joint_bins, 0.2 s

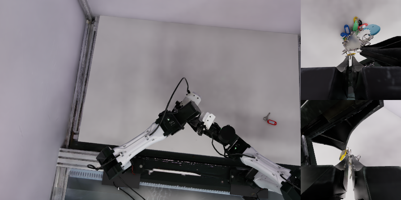R joints 52 74 34 32 -11 -1, 222 34 204, 44 89 -12, 90 -44 0, 1. L joints -50 84 82 -61 -11 -19, 225 75 210, 44 -23 -87, -47 -88 -1, 3. Camera 11 173 1369, 23 3 -97, 11 -99 0

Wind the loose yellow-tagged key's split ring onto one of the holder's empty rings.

128 128 128 129 127 127 0 128 127 127 129 129 128 0
